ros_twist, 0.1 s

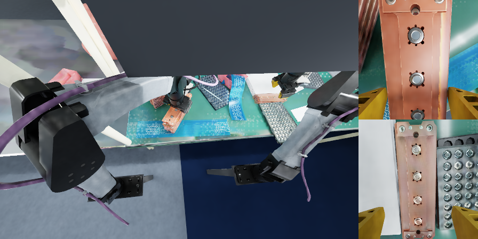R 408 -559 90, -2 -25 -97, -100 3 1, 68. L 321 31 121, 22 -14 -96, -54 -84 0, 62. Camera 44 71 557, 42 -8 -90, -8 -100 5

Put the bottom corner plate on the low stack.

right_twist: {linear: {x: 0.000, y: 0.000, z: 0.000}, angular: {x: 0.00, y: 0.00, z: 0.00}}
right_gripper: {position: 0.069}
left_twist: {linear: {x: -0.004, y: 0.000, z: -0.029}, angular: {x: 0.00, y: 0.00, z: 0.00}}
left_gripper: {position: 0.022}
